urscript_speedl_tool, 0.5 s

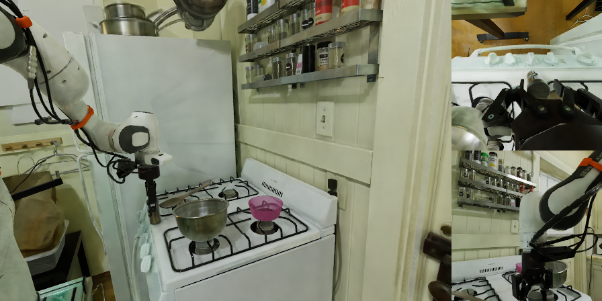R -296 380 801, -4 100 -1, -36 0 93, 68. Camera 468, -1 22 98, 100 6 0

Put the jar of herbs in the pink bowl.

speedl(in_tool([0.000, -0.001, 0.003, 0.00, 0.01, -0.01]), a=5)
rq_move(213)
